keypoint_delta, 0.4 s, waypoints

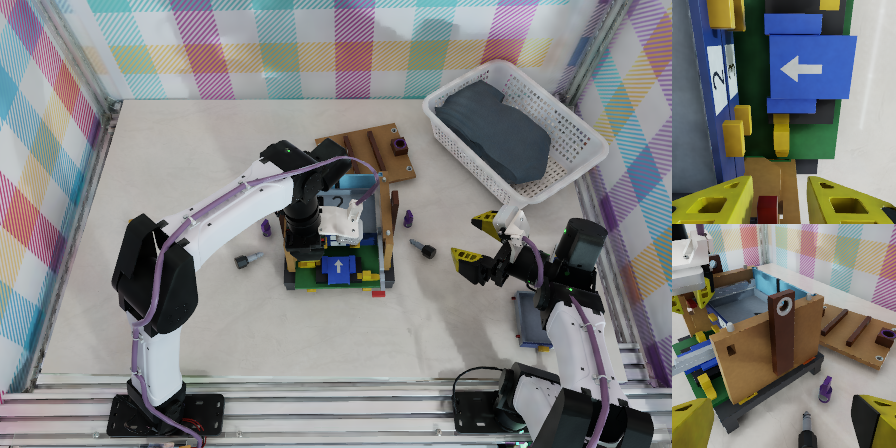R 219 777 420, -79 21 58, 59 0 80, 68. L -56 834 437, 8 100 -1, 2 -1 -100, 27. Camera 967, -1 87 50, 100 1 0

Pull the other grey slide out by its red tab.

R500500500497500496502500504 L495501500499500496499500505
